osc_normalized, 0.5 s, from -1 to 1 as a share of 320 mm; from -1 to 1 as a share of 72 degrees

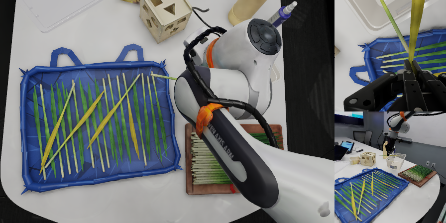R 649 37 202, 9 15 -98, -99 9 -8, 6. Camera 435 198 853, 17 -15 -97, -1 -99 15

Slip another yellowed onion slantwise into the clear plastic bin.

[0.074, -0.238, -0.129, 0.119, 0.000, 0.276, 1.00]
